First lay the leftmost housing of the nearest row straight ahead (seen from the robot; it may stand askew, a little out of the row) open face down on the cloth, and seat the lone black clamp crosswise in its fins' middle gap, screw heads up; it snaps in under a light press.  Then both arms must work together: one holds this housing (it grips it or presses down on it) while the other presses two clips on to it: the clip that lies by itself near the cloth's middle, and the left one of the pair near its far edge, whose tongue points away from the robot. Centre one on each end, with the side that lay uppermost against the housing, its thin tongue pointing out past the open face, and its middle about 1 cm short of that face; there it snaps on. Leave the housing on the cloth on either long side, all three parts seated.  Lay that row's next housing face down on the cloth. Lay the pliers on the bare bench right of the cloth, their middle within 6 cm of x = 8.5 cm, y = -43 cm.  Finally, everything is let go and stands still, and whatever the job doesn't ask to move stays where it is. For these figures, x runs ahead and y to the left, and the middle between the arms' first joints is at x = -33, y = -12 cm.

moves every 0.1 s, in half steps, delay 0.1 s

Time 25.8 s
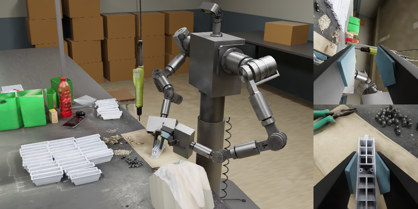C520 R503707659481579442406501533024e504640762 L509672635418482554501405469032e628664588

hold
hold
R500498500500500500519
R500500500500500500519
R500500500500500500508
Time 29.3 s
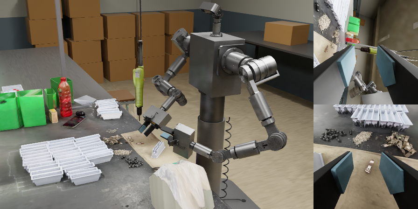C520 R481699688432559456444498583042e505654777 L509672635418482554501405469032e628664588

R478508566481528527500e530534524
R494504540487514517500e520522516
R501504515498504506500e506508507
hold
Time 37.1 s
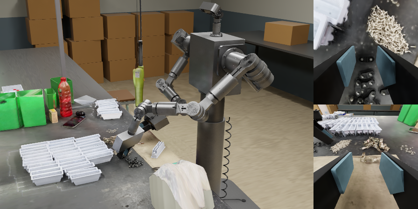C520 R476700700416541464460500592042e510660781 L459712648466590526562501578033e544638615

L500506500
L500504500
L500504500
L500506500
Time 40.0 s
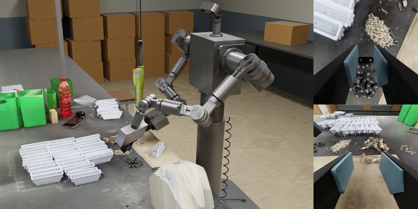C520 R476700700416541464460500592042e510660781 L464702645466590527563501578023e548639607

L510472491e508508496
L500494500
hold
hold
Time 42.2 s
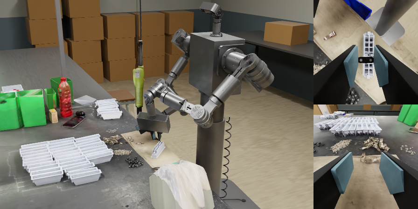C520 R476700700416541464460500592042e510660781 L504695663513590540595501468023e548638605

hold
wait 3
L500504500
L502506501
L502506501
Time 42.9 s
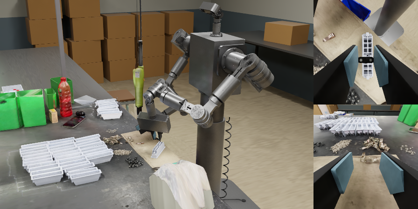C520 R476700700416541464460500592042e510660781 L504695663514590541594500467023e548639605

L502504501e507522515
L504504501e508526518
L502504505
L502506501
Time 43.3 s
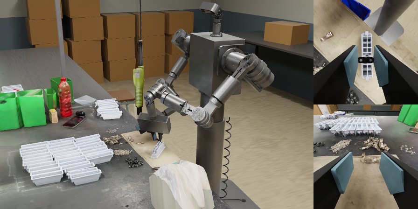C520 R476700700416541464460500592042e510660781 L505697663514590540594500467023e549641607

L502506501
L502504501
L502504501
L502504501e507516511
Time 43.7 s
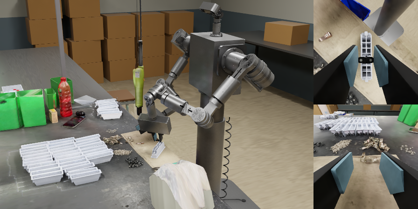C520 R476700700416541464460500592042e510660781 L505698663514590540594500467023e550642608

L502504501e508516512
L502504505
L502504501499498502500
L502504501
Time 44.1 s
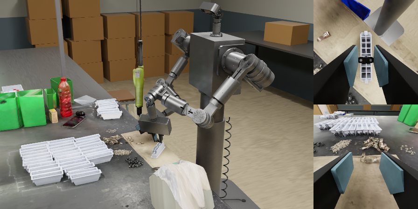C520 R476700700416541464460500592042e510660781 L505699664514590540594501467023e551644609

L503504499
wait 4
L500502500
L500504500
L500504500
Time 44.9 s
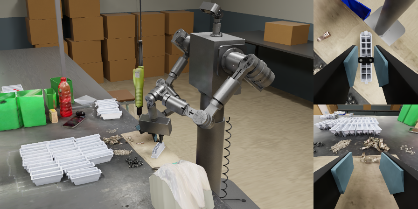C520 R476700700416541464460500592042e510660781 L505699664513591540594501467023e551645609

L499506502
L501506503
L502504501
L500504500
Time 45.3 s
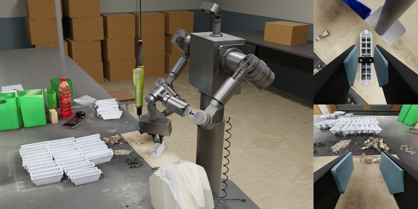C520 R476700700416541464460500592042e510660781 L505700664513591540595501468023e552646609

L500506500
L500506500
L500504500
L500504500
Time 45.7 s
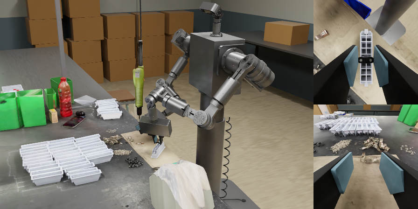C520 R476700700416541464460500592042e510660781 L505701664513591541595501468023e552646609

L500504500
L500506500e503508510
L500506500e503508510
L501504503
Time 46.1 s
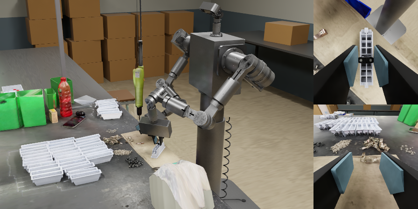C520 R476700700416541464460500592042e510660781 L505702664513591540595501467023e552647610

L499504502
L500506500
L502506501
L500504500
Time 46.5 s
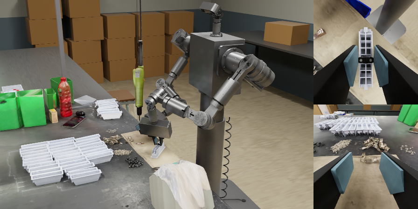C520 R476700700416541464460500592042e510660781 L506703664513591540594501467023e552647610

L500504500
L499506502
L500506500501500498500
L500504500
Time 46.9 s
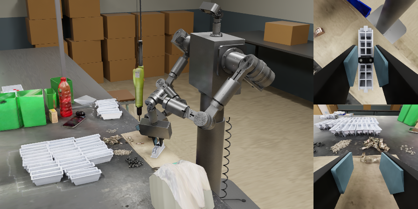C520 R476700700416541464460500592042e510660781 L506704664513591540595501467023e553648611

L499504502
L500504500
L500504500
L502506501
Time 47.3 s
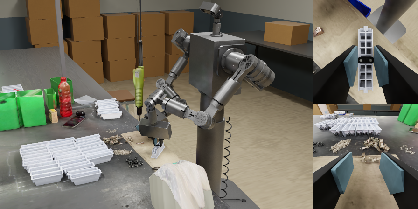C520 R476700700416541464460500592042e510660781 L505704664513590541595501468023e552648611

L500500500
L500500500
L501500498
L501498498
hold
L502498501
L500494500
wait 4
L500504500490500503514
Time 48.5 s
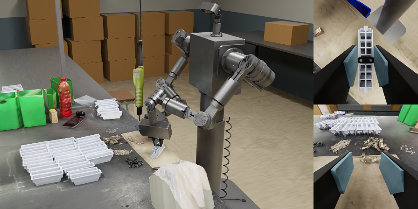C520 R476700700416541464460500592042e510660781 L505704664513590541595501468023e553648611

L501508498481500506512
L500508500483500506500
L500508500487500506500
L501508498485500505500
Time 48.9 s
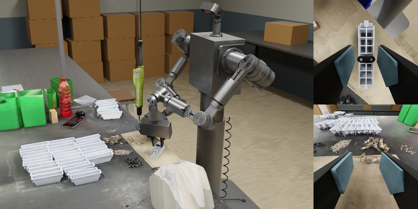C520 R476700700416541464460500592042e510660781 L505706663509595530595501468036e552648613

L500506500485500505500e503514527
L500504500490502505500e504518529
L499504502490500503500
L500504500490500503500
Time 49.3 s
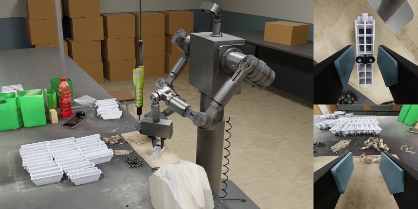C520 R476700700416541464460500592042e510660781 L505707663506598520595501467036e553650617

L500504500490500503500
L500506500488500504500e504512525
L500506500490500505500e507516528
L500502504
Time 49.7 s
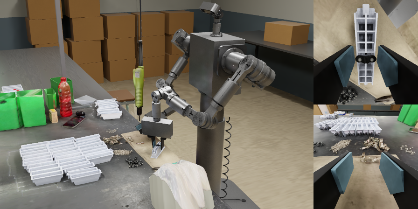C520 R476700700416541464460500592042e510660781 L505708662503599511595501467036e553651620

L499502502495500502500
L500504500490500503500
L500504500489500502500
L500504500490502503500e505512527
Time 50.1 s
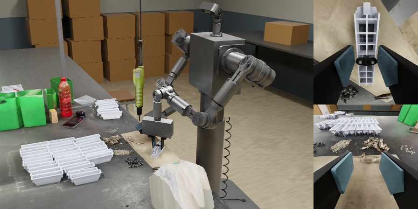C520 R476700700416541464460500592042e510660781 L505709662501600506595501468036e553653623

L501506498490502505500e510516529
L501504503
hold
hold
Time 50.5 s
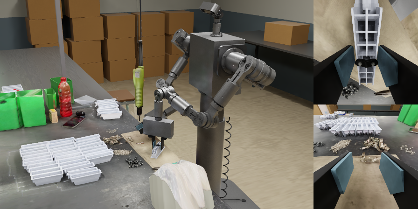C520 R476700700416541464460500592042e510660781 L504709662498600500594502467036e554654627

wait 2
L502500501500500500493
L502500501500500500493
L500500500500500500485
L500500500500498500485
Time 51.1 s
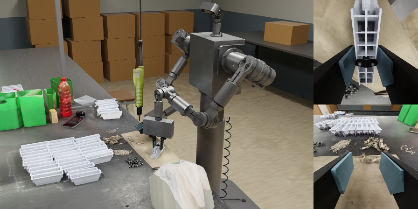C520 R476700700416541464460500592042e510660781 L505709662498600500594501467027e554654627

L500500500500500500486
L500500500500500500493
L500500500500500500493
L500484500500500500493
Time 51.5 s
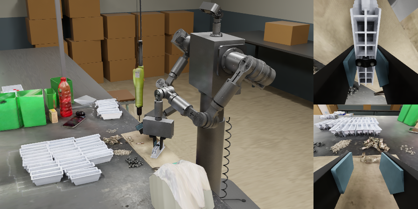C520 R476700700416541464460500592042e510660781 L505709662498600500594502467024e554654627

L500468500
L497480501
L497496501
hold
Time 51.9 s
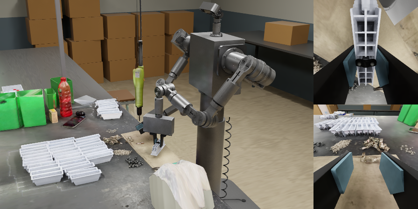C520 R476700700416541464460500592042e510660781 L505706662499600500594501467024e553653627

hold
L502498490506498496490e500498489
L505488470519492490490e502496467
L504472450531488486490e508492445
L496456443538486489490e508488437
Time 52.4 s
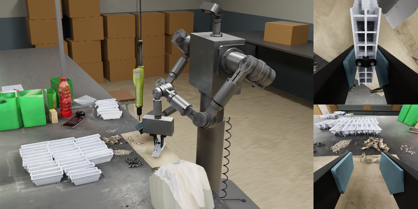C520 R476700700416541464460500592042e510660781 L506704658505599511596499471024e554653622

L490448447538486495490e511488440
L490460462525490501490e508492460
L495484483508496501490e503496486
hold
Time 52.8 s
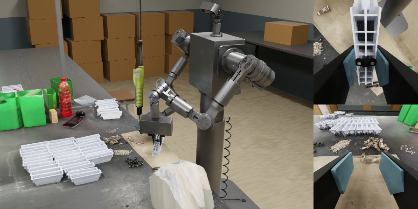C520 R476700700416541464460500592042e510660781 L505695649506594533598501479024e556651612

hold
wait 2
R503504491e505500493
R512516468e519496471
R522522446e533492450
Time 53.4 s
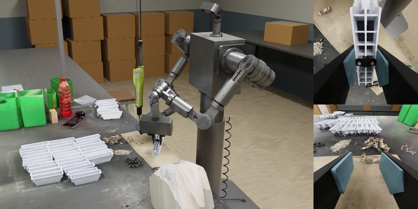C520 R477702698416541464461499592042e512660779 L504695649506594533598501479024e556651612

R525516439e542488443
R520508446e540486451
R513502464e527490467
R506500485e509496488
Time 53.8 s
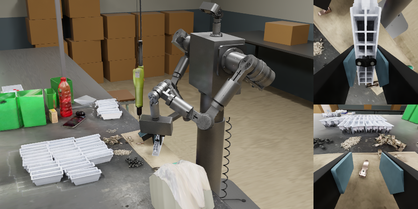C520 R481705687416541464461499592042e519658769 L504695649506594533598501479024e556651612

hold
hold
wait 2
R494506500502502494500e496498499
R485520501506506485500e493492495
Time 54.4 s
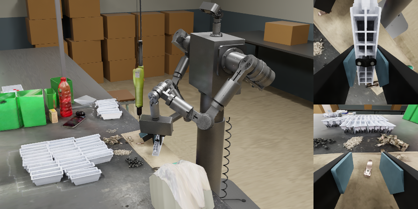C520 R481706686417542465461500592042e520657767 L504695649506594533598501479024e555651612

R485522501506506483500e494492493
R494508500503502492500e496496499
hold
hold
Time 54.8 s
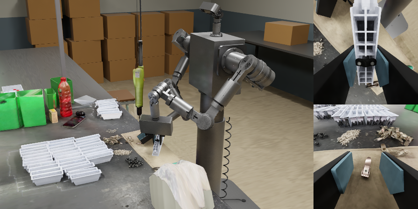C520 R479709686420550468463500593042e520656767 L504695649506594533598501479024e555651612

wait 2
R500502500500500500494
R500504500500500500494
R498506499500500500489
R500506500500500500489
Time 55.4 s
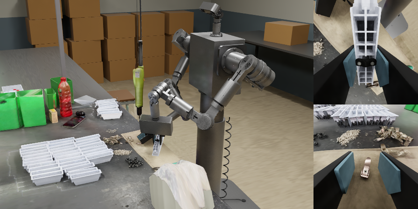C520 R479709686419550468463500593036e520656767 L504695649506594533598501479024e555651612

R500506500500500500494
R500506500
R500504500
R500506500
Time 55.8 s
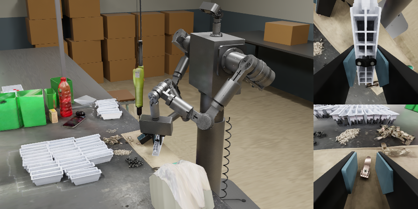C520 R479710686419550468463500593029e520656766 L504695649506594533598501479024e555651612

R500506500
R502506501
R502506501
R500506500
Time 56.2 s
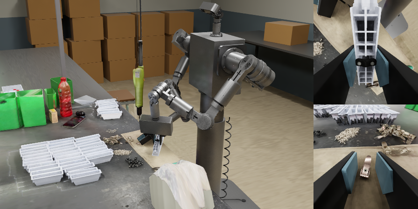C520 R479711686419550468463500593028e521656766 L504695649506594533598501479024e555651612

R500500500
R500500500
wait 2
R500496500
R500492500
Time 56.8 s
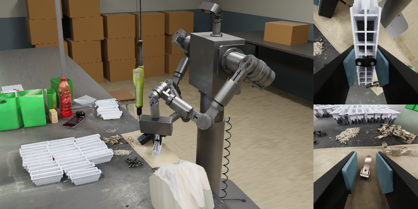C520 R479711686419550468463500593028e521656766 L504695649506594533598501479024e555651612

R502496501
hold
hold
hold
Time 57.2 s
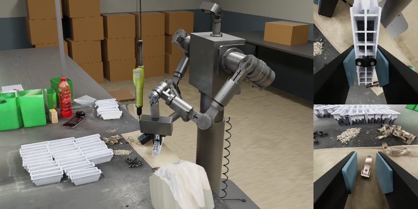C520 R480710686420550468463500593028e521656766 L504695649506594533598501479024e555651612

R500500500500500500473
R500500500500500500473
R500500500500500500488
R500500500500500500489
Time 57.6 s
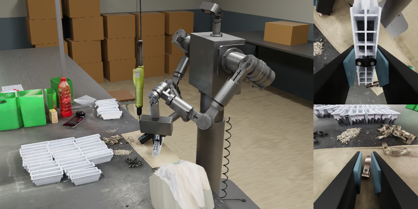C520 R479710686420550468463500593013e520656766 L504695649506594533598501479024e555651612

R500500500500500500489
R500480500
R500460500
R499456497
R498456499
R500474500
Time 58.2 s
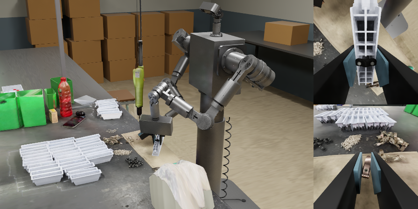C520 R479703686420550468463500593013e517655766 L504695649506594533598501479024e555651612

R501494498
hold
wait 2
R499502504e496502505
R500504511502494501490e486506516
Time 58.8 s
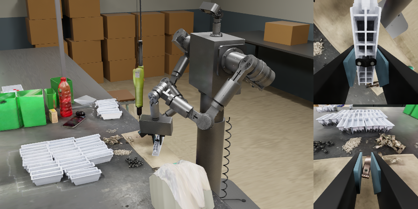C520 R479701686420550468463500593013e516654767 L504695649506594533598501479024e555651612

R503510520502488501490e470508534
R503514531502484501490e461510547
R505516544504482501490e454510560
R511516557504480500490e451508569
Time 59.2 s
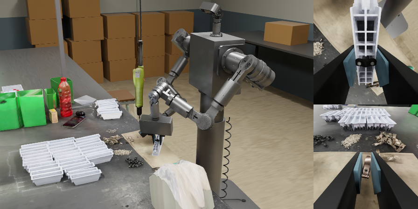C520 R481703691423551461454499589013e509656775 L504695649506594533598501479024e555651612

R514514565503480497490e450506577
R517512570504482495490e454502579
R520508572505484493490e459498576
R519502569503486492490e465494572
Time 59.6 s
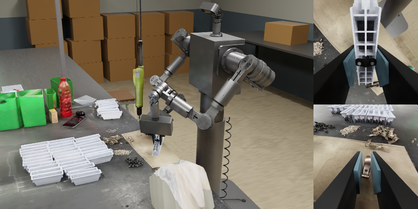C520 R485705705431554451441498581013e500657791 L504695649506594533598501479024e555651612

R516498559503488492490e472492564
R512496547502492494490e480494548
R507498528e490496528
R503500510e496498511
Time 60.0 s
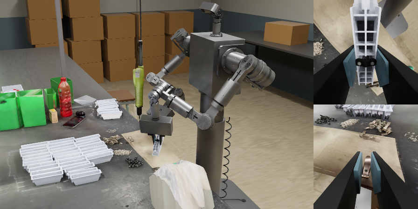C520 R488705716438558447435500576012e494656802 L504695649506594533598501479024e555651612

hold
hold
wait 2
R500500500471526474490
R500500500443550451490
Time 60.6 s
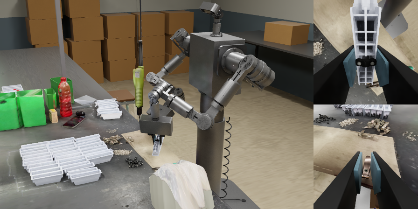C520 R488704717438557446438507578012e495657804 L504695649506594533598501479024e555651612

R500504504440556448490
R501504503439556445490
R501502503438556447490
R501502503440558448490
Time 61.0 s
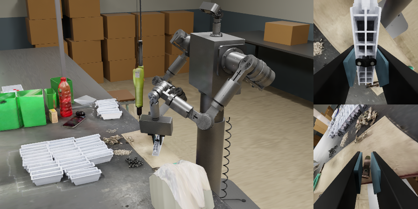C520 R489705717438557446489562578012e505665811 L504695649506594533598501479024e555651612

R504504501439556445490
R502502501438556447490
R501502503440556448490
R504504501438556447490
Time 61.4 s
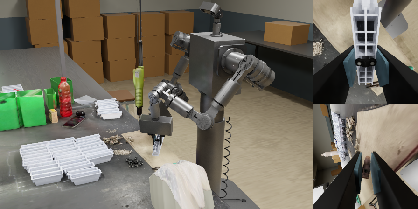C520 R489705717438557446547582533012e518671816 L504695649506594533598501479024e555651612

R501504503438558447490
R502502501441556446490
R502502501439556445490
R502502501438556447490
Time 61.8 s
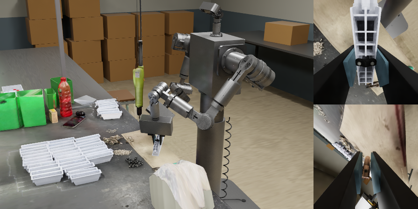C520 R489705716438557447578554468012e533676817 L504695649506594533598501479024e555651612

R504504501440556448490
R502502501438558447490
R502502501466532470490
R504502501496504494490
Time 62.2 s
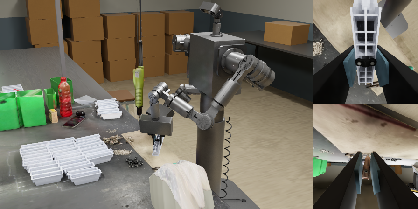C520 R489704716437557447566501424012e547677815 L504695649506594533598501479024e555651612

hold
hold
hold
R498510499e499500502
R498528499e500500504
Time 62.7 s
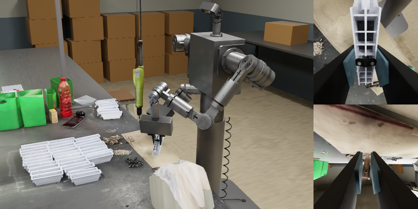C520 R489705715438557447565500424012e548677815 L504695649506594533598501479024e555651612

R499530502e502500507
R501514503e501500503
hold
hold
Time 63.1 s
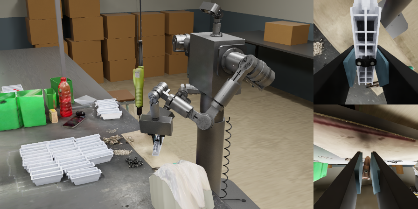C520 R489709715438558447565500424012e548677816 L504695649506594533598501479024e555651612

hold
hold
R500500500500500500514
R500500500500500500512
hold
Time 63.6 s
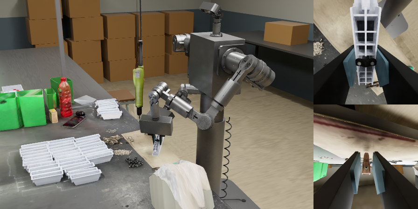C520 R489709716438558447565500424021e548677816 L504695649506594533598501479024e555651612

hold
hold
hold
R500494500508500490500
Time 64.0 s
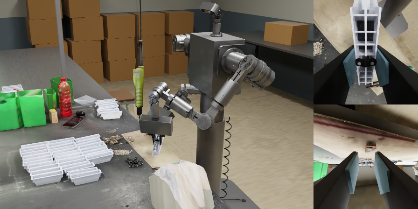C520 R489709716438558447565500424024e547677815 L504695649506594533598501479024e555651612

R500488500518500479500
R498484493520500475500
R496490492520500475500
R496492494520500475500
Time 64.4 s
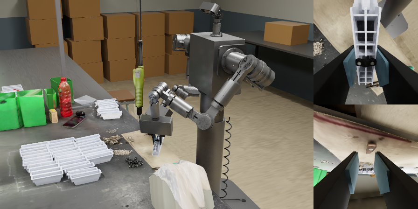C520 R489708717448574457565501424024e542677805 L504695649506594533598501479024e555651612

R498494495521500473500
R498494493521500473500e429474438
R496492492521500473500e421468443
R491492497522500476500
